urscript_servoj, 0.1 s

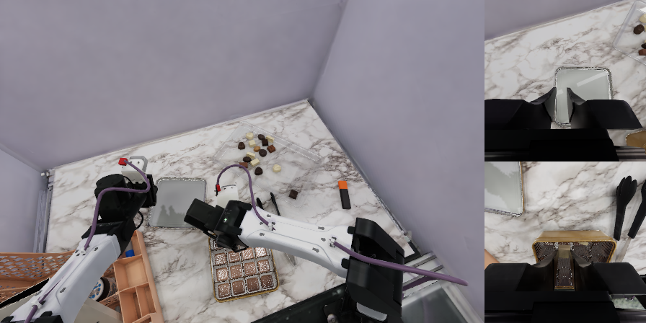R joints 47 113 87 -52 17 54, 289 -29 73, 34 -5 -94, -17 -99 -1, 24. L joints -14 113 72 9 6 4, 516 169 97, 80 -29 -53, -35 -94 0, 26. Camera 125 -10 756, 50 -17 -85, -34 -94 -1
servoj([0.8254, 1.9708, 1.5199, -0.9129, 0.3008, 0.9495]) # right
rq_move(184) # right
servoj([-0.2454, 1.9733, 1.2555, 0.1648, 0.1028, 0.0616]) # left
rq_move(178) # left

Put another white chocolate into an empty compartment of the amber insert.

servoj([0.8247, 1.9898, 1.5097, -0.8970, 0.2974, 0.9469]) # right
rq_move(255) # right
rq_move(177) # left
